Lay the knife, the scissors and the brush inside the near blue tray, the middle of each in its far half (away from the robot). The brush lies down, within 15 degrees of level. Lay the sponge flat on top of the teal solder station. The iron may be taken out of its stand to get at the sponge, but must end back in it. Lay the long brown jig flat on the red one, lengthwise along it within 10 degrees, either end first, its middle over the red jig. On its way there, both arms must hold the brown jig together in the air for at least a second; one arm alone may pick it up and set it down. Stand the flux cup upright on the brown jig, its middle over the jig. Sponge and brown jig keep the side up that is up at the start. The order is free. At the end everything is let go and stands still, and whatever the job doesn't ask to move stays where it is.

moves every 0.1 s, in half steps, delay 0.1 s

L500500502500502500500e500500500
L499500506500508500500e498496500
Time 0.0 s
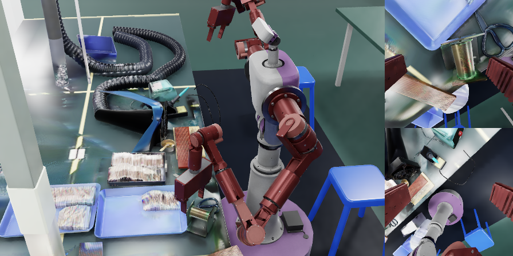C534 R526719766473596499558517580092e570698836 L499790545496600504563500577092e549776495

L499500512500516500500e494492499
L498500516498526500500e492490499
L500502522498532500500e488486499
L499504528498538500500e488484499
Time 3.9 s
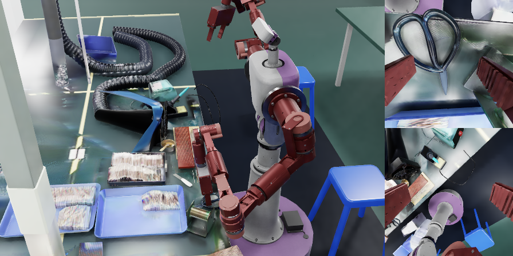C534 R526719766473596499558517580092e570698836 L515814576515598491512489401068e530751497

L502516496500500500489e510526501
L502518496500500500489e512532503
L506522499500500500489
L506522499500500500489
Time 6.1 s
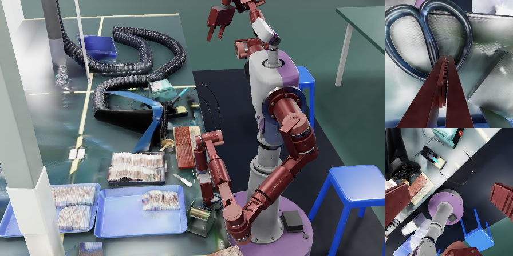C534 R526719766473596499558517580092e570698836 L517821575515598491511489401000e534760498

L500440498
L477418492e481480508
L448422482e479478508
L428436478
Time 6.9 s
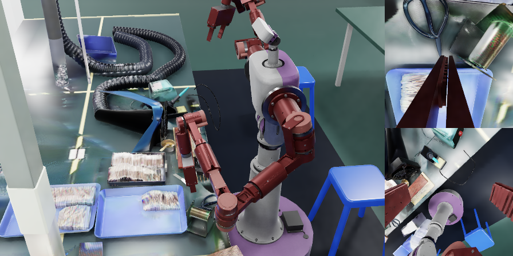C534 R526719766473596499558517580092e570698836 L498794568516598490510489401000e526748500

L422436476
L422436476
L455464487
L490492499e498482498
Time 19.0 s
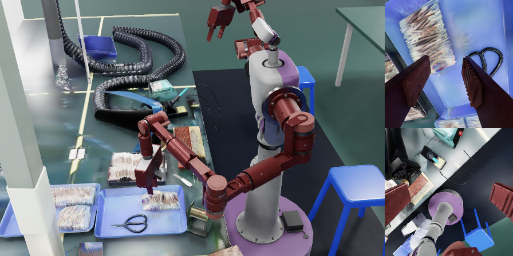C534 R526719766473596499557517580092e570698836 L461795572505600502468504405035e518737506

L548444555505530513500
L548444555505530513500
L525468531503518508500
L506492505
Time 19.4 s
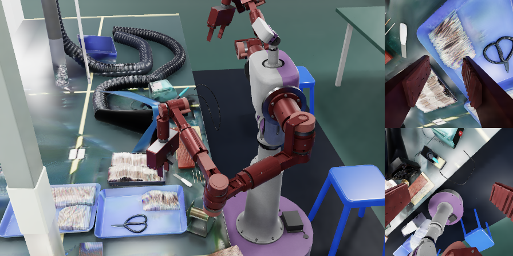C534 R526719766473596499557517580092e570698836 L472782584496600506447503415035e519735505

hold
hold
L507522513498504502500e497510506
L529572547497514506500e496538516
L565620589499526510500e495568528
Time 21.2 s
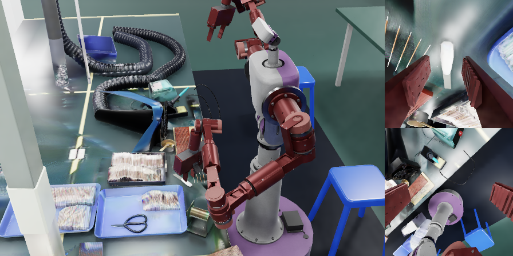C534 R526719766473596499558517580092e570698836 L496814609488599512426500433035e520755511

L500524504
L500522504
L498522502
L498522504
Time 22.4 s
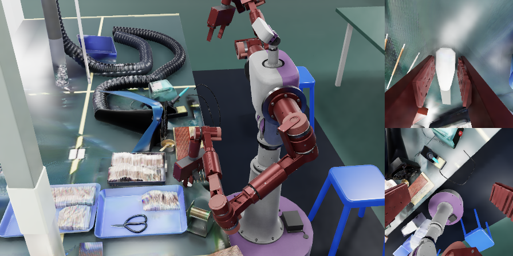C534 R526719766473596499558517580092e570698836 L494823609488598512426499433024e524764513

L500500500500500500489
L500500500500500500489
L500500500500500500494
L500500500500500500494
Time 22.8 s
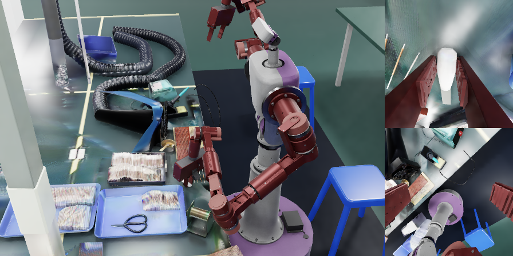C534 R526719766473596499558517580092e570698836 L494823609488598512426499433021e524764513

L502456502500500500494
L506412505502500498504
L502402504507490491500
L500408502510480481500e485482506
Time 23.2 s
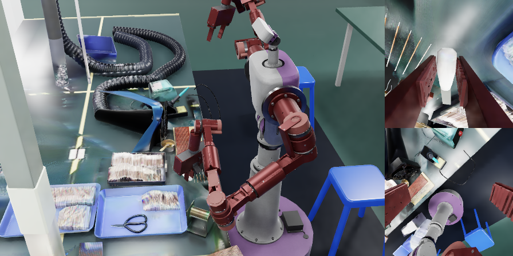C534 R526719766473596499558517580092e570698836 L496812610490599514427502431021e521760513

L498410502512478477500e489486507
L502410502514478477500
L500448500507488489500
L500488500
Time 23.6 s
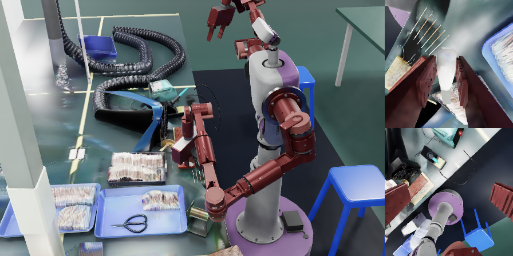C534 R526719766473596499558517580092e570698836 L495794610502598521440518422021e518756514

hold
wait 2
R498502498e498500500
R491504493496500496500e494500499
R481508486491498491500e490502501
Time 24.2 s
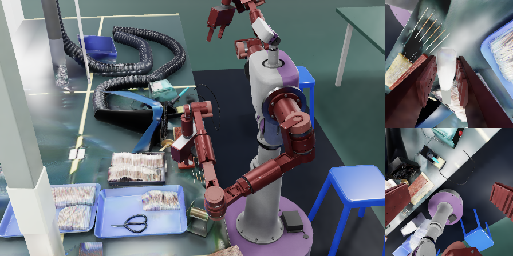C534 R526719765474597499557517580092e569698836 L495793610502598522440519422021e518755514

R474512479487498489500e484504500
R465518474484500484500e478506500
R455524471480502480500e474506499
R449530470478504480500e472510499
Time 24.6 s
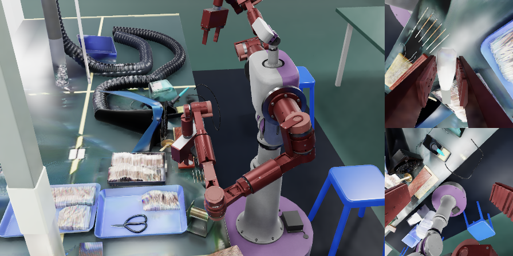C534 R519722760484598488559519578092e565699836 L495793610502598522440519422021e518755514

R443540470478504478500e472512499
R436550473476508475500e470514499
R432558477476512475500e472520501
R432570481478514476500e474522499
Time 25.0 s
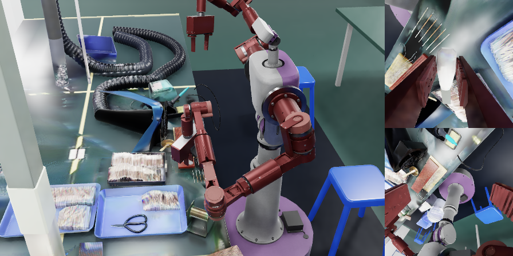C534 R506731754499596471566522572092e559702836 L495793610502598522440519422021e518755514

R431582487478516476500e476524499
R434592497480518478500e480526500
R437606505484522476500e482526500
R444614512488524477500e484524500
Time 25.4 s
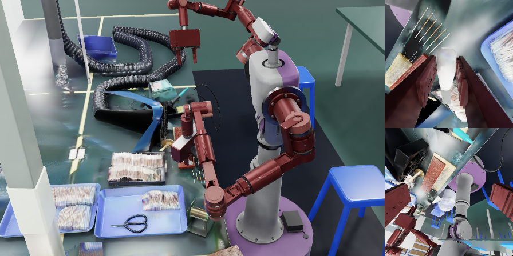C534 R489752752511588454580519557092e554708836 L495793610502598522440519422021e518755514

R454620519492522479500e488524501
R465624528494522481500e492524501
R476622534496522481500e496524502
R486614537500520484500e496520502
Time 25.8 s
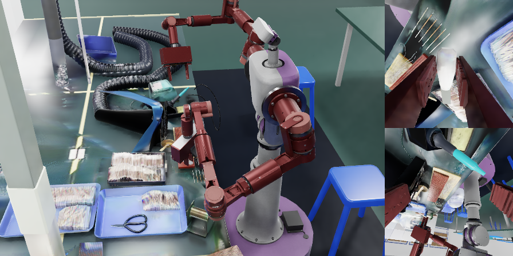C534 R481774757514584448589511543092e552712836 L495793610502598522440519422021e518755514

R494606538501518486500e498516502
R500592534503514488500e498514502
R505576531503512490500e498512500
R506556523501508492500e500508500
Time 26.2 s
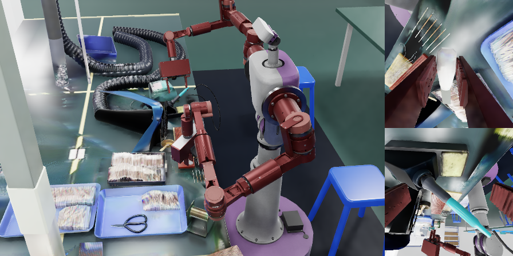C534 R480796764516584447595502532092e551716836 L495793610502598522440519422021e518755514

R505532513500504496500e500504500
R502510504e502502500
hold
hold
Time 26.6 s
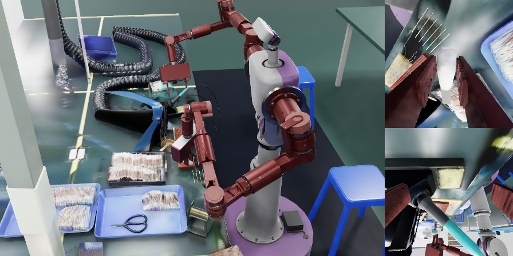C534 R480802767516583447596500529092e551717836 L495793610502598522440519422021e518755514

hold
hold
L501500506502500498500e500500502
L504504521504498496500e497502506
L508508541509494493500e495502513
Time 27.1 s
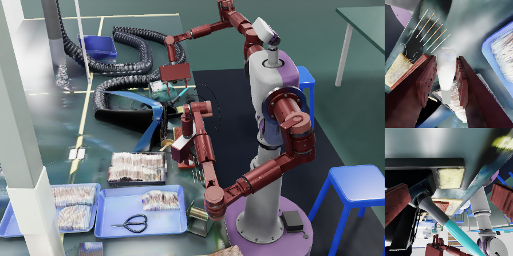C534 R480802767516583447596500529092e551717836 L496793611503597523441520422021e518755515

L513510564513490487500e492504519
L519510583518488484500e489506525
L524510597520486480500e487506531
L528508612523482476500e486506537
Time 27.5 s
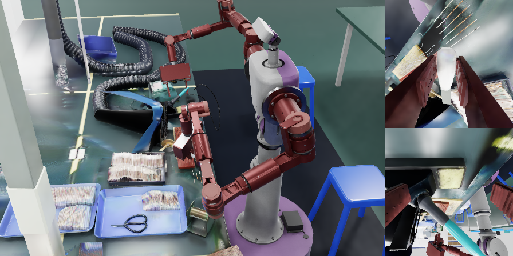C534 R480802767516583447596500529092e551717836 L499795626510593534450534420021e516756519

L531504622525478472500e486508541
L532502632525474469500e485508547
L534498638524472464500e482508552
L533492642524470460500e484508557
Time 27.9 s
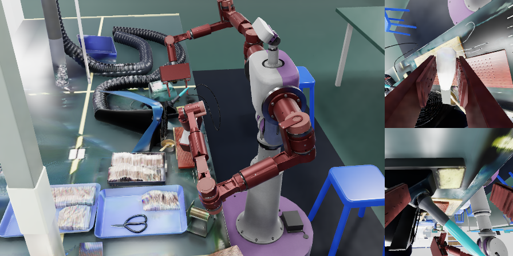C534 R480802767516583447596500529092e551717836 L505796654522581554476558422021e513758529

L529488644525468456500e486508557
L523484643523466454500e487508561
L517484643521464452500e489508563
L510482638521462450500e491508563
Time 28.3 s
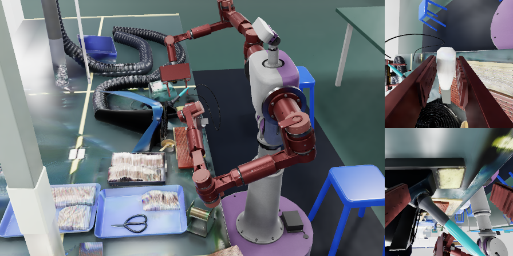C534 R480802767516583447596500529092e551717836 L511793685529561574518572433021e510759541

L500482631519460450500e495508564
L491484624519460450500e497506566
L486488615517462450500e499506566
L477490604517462450500e501506566
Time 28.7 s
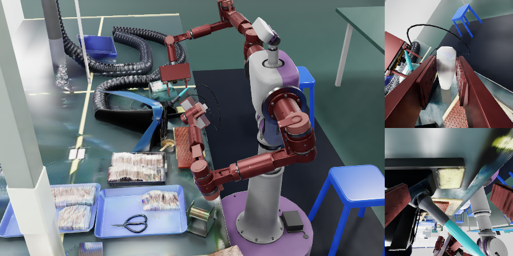C534 R480802767516583447596500529092e551717836 L510789713523537590563564457021e509761555

L470494595517462454500e503504565
L463498583515464455500e506504561
L460496572516466460500e508502559
L459500560516466461500e508502555
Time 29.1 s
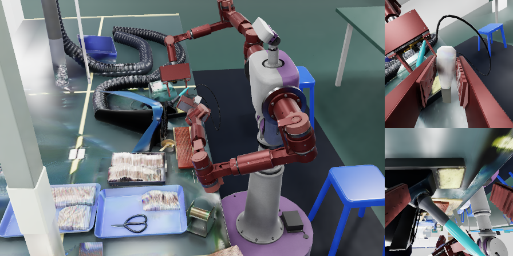C534 R480802767516583447596500529092e551717836 L502788733506520598591540486021e509762569

L460502550514468463500e509500551
L464504540513472469500e509496547
L464502532514474477500e509498543
L467502525512478479500e510500537
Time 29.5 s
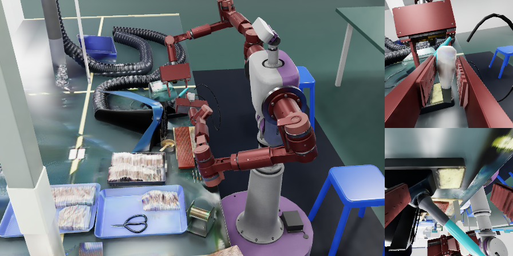C534 R480802767516583447596500529092e551717836 L492788744484508598598512515021e511762580

L474502519510482481500e509500531
L481502512509486487500e507500525
L487500507507490491500e504500517
L491500505503494494500e503500510
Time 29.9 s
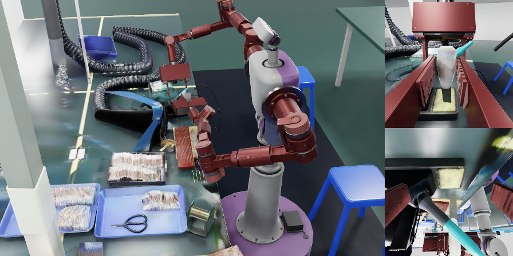C534 R480802767516583447596500529092e551717836 L488789746474504597597501526021e513762585

Le502500504
hold
hold
hold
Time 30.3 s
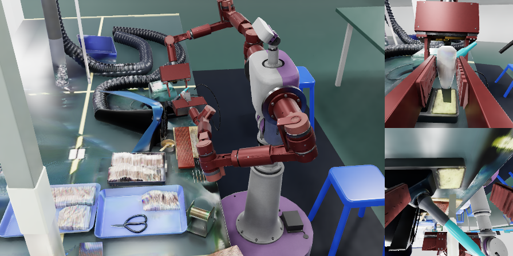C534 R480802767516583447596500529092e551717836 L487789747473504596596499527021e513762586

hold
R500500500500500500467 L498510498
R502500500500500500467 L498520496
R500500500500500500488 L499522494
L497522494
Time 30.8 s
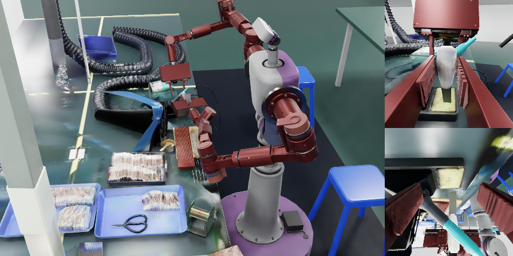C534 R480802767516583447596500529062e551717836 L488791747473504596596499527021e514764586

R502504496 L498518496e515528496
R505506492 L500512498e512524497
R505506492 L500508498
R503506492498500500500 L500506496
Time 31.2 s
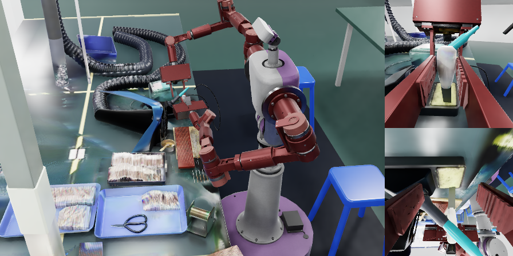C534 R480802766516583447596500529060e551717836 L487794746473504596596499527021e517769585

R503508492 L501504494
R505508492498500498500 L501502494
R505506492 L503502494
R505506492 L503500494
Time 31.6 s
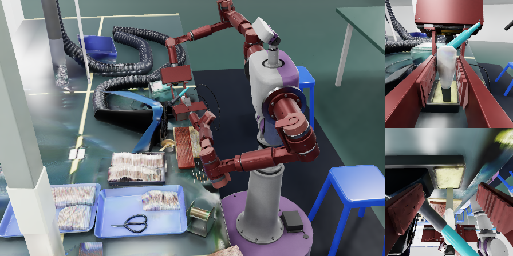C534 R481804765516583446596500528060e551717836 L487795745473504596596499527021e517770584

R503506492498500500500 L501502494
R503508492 L501502494
R502504496 L500504496
L500506496e509516495
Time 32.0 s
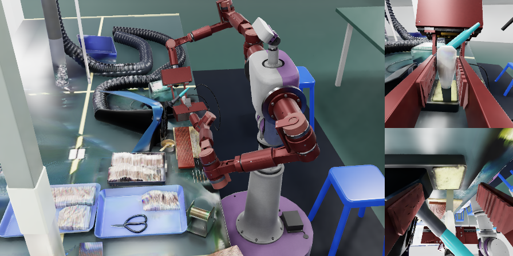C534 R482805763516582446596500528060e551717836 L487795744473504596596499527021e517770583

L500504498e508516497
L500506500
L500504504
L497502506
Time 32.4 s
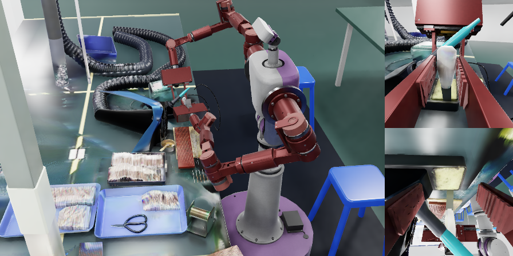C534 R482805763516582446596500528060e551717836 L488797744473504596596499527021e518772583

L497500506
L499498508
L499494506
L500490504
